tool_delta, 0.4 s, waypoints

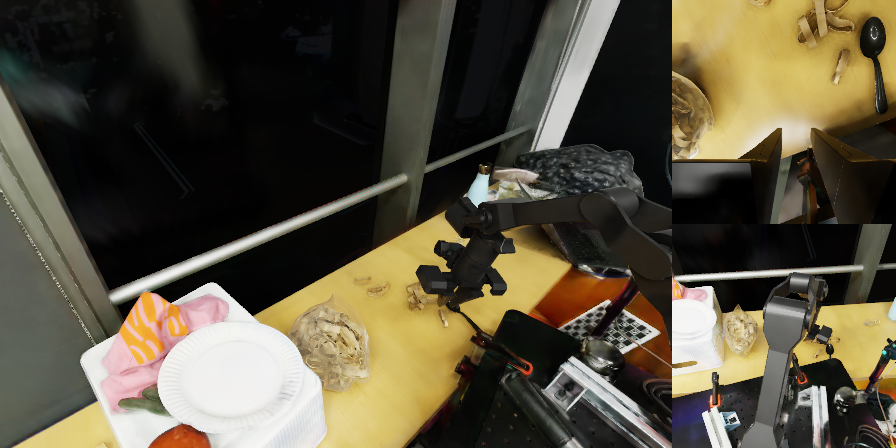R 257 543 506, -21 98 6, 96 19 19, 26. Camera 698, 1 56 83, 100 -3 0

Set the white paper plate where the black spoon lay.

R426376455527509539499
